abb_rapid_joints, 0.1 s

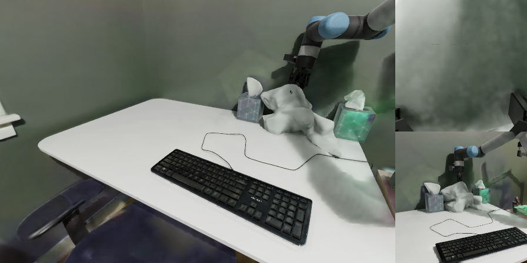R joints -244 -61 85 -105 -81 -44, 429 -484 176, 8 21 -97, -35 -91 -23, 85. Camera 356 456 390, 48 -76 -44, -85 -53 0
MoveAbsJ [-244.1,-61.0,85.2,-105.1,-80.5,-43.7], vmax, fine, tool0;
g_MoveTo 84.9;

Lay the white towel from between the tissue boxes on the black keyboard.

MoveAbsJ [-244.0,-61.1,85.2,-105.1,-80.4,-43.6], vmax, fine, tool0;
